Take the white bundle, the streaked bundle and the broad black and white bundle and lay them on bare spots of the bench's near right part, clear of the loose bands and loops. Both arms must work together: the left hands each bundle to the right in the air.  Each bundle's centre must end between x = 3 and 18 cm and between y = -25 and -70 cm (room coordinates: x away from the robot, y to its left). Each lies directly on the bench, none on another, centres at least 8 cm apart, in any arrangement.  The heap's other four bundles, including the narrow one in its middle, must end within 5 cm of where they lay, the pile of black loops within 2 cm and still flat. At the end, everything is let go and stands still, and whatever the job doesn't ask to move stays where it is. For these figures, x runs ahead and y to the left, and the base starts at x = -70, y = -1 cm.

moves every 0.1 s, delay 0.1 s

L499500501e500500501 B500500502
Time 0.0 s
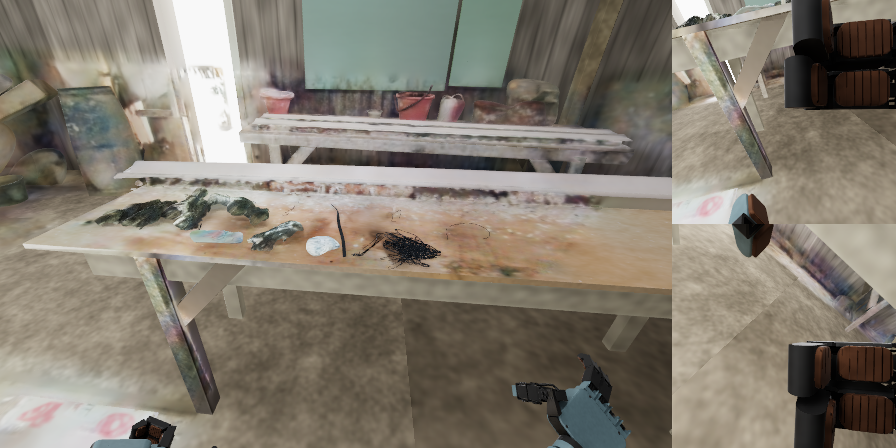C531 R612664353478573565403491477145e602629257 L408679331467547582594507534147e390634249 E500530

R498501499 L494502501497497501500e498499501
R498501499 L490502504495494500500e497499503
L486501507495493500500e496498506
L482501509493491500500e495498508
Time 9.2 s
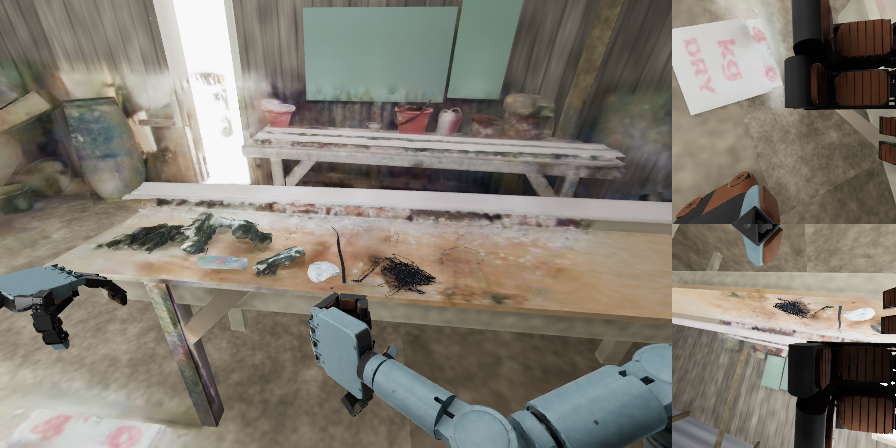C531 R516612351571524566564514425115e598580305 L369626366499597477505523597116e373610278 E500530

R500478500499500498500 L501478499
R500488501499500497493 L499491501
R500490501499500498493
R500491500
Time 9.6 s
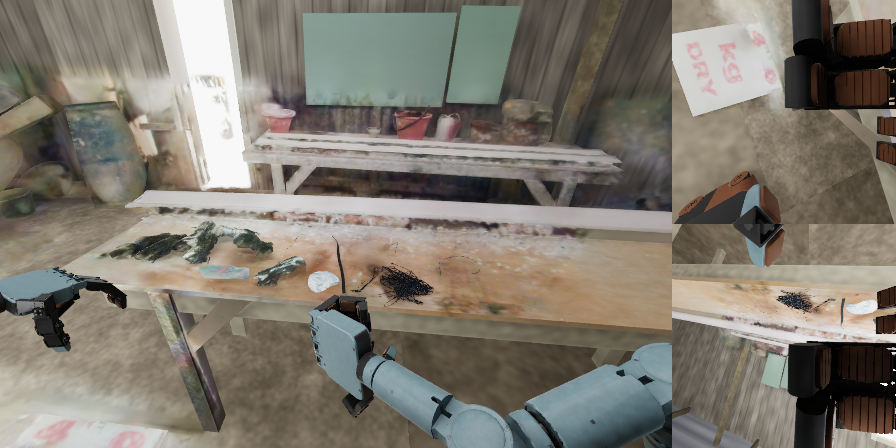C530 R515616354573523564563512423108e595582306 L367631371499597477507523597116e370613282 E500530

R500493499
R500494500
R500493500
R500494500 L500502500
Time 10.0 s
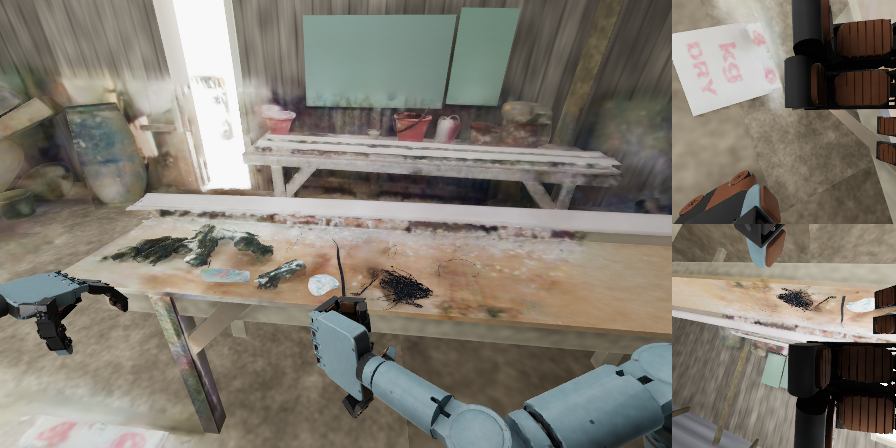C531 R515615352572523565564512424108e596581306 L367632368499597476505524597116e372612278 E500530

R500494500
R500496500 L500502500
R500496500 L500502500
R500495500
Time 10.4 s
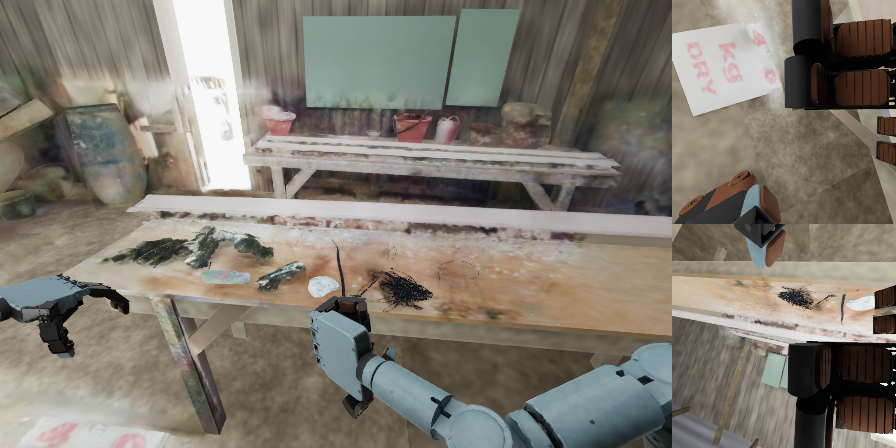C530 R515615348572523566565512425108e597581302 L367634361500597476504524597116e374613272 E500530

R500496500
R500496500
R500496500
R500498500
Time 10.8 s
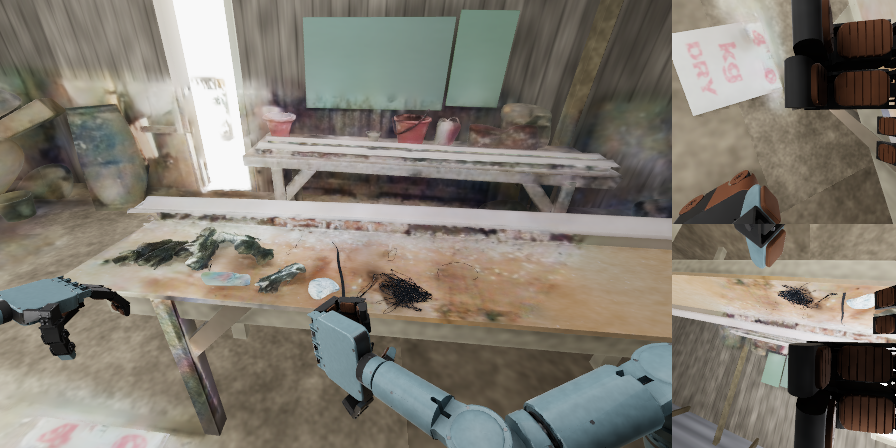C530 R515617352573523564563512423108e596582304 L368636369499597476507524597116e372614279 E500530

R500497500
R500497500
R500497501
R500496500
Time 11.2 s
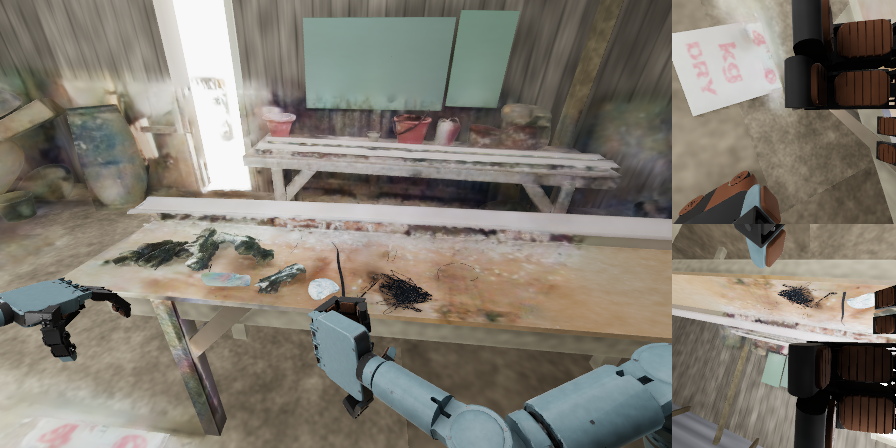C530 R515616352573523564563512423108e596582304 L368637369499597476507524597116e373614279 E500530

R500497500
R500497500
R500497500
R500497500
R500497500
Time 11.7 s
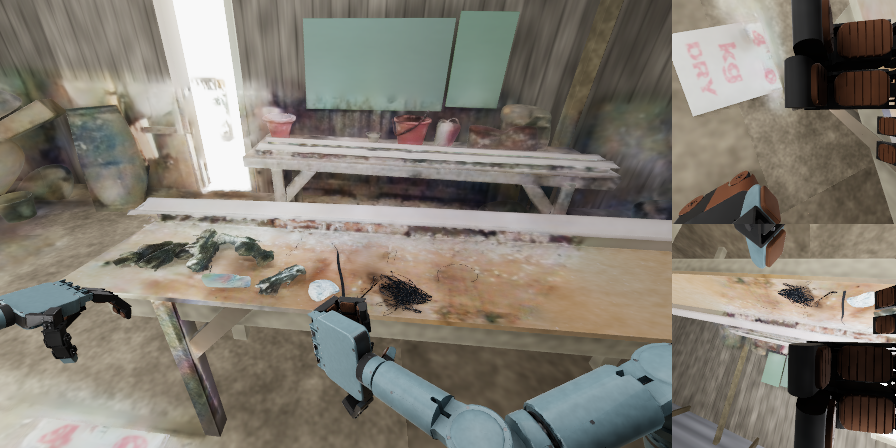C530 R515616352573523564563512423108e596582304 L368638369499597476507524597116e373615279 E500530

hold
hold
hold
E500600
E500600
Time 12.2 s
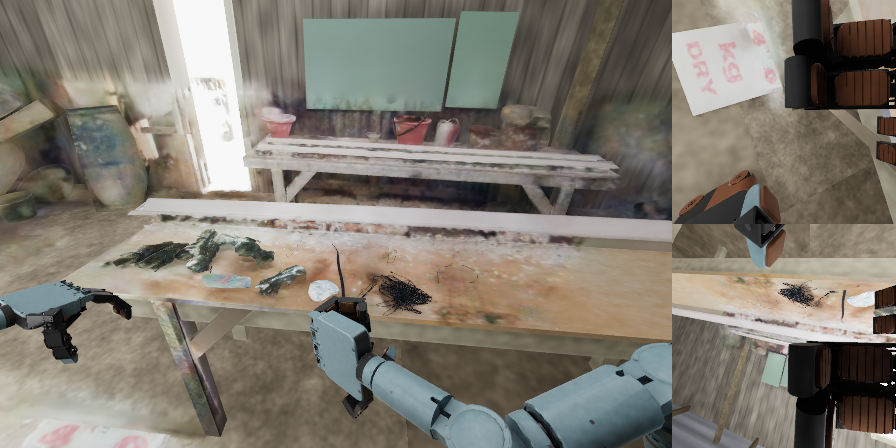C530 R514613355573523565564512424108e595579309 L366636371499597476506524597116e372612281 E500535

E500552
E500511
hold
hold
